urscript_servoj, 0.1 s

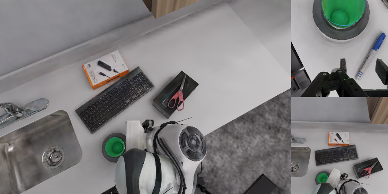R joints -4 -26 -29 -161 12 143 77, 355 -145 93, 24 26 -94, 88 -47 10, 50. Camera 302 -132 776, 28 -15 -95, -48 -88 0
servoj([-0.0648, -0.4578, -0.5092, -2.8168, 0.2173, 2.4946, 1.3363])
rq_move(99)

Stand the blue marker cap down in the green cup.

servoj([-0.0942, -0.4425, -0.5355, -2.8480, 0.3192, 2.5844, 1.4673])
